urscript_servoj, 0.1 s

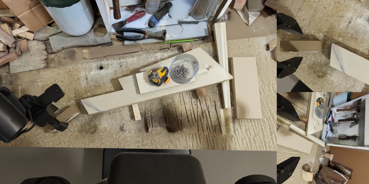R joints 25 -21 -76 -154 0 74 96, 269 -447 248, 76 31 -57, 39 -92 2, 108. L joints 65 81 63 -146 52 87 -31, 242 368 51, 1 -1 -100, -77 -63 0, 74. Camera 152 7 854, 25 4 -97, 2 -100 -4
servoj([0.4284, -0.3672, -1.3274, -2.6923, 0.0080, 1.2858, 1.6734]) # right
rq_move(0) # right
servoj([1.1264, 1.4205, 1.1068, -2.5464, 0.9111, 1.5262, -0.5488]) # left
rq_move(80) # left

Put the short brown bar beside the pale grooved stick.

servoj([1.1259, 1.4259, 1.0840, -2.5333, 0.9278, 1.5087, -0.5192]) # left
